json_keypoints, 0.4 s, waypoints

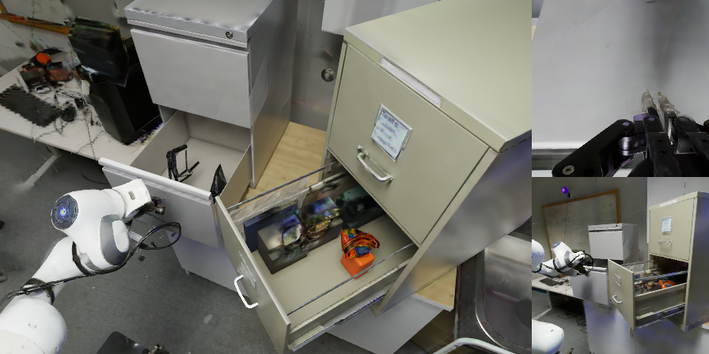R 495 200 290, 67 6 -74, -9 100 0, 0. Camera 107 -351 1113, 57 29 -77, 45 -89 0
{"arm": {"points": [414.8, 193.7, 378.5, 496.2, 190.5, 289.8, 494.5, 210.4, 289.8]}}

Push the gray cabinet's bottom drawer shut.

{"arm": {"points": [484.9, 202.4, 377.2, 566.0, 200.0, 288.3, 564.1, 220.0, 288.3]}}
